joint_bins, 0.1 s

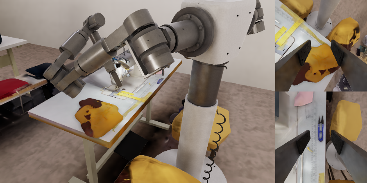R joints 153 -98 -139 -79 23 137 117, 424 -168 76, 15 -38 -92, -93 -36 0, 49. L joints -138 -67 146 -113 -86 109 40, 339 255 174, -40 -21 -89, -81 55 23, 46. Camera -407 830 655, 63 -60 -49, -69 -73 1

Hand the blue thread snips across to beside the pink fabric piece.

done
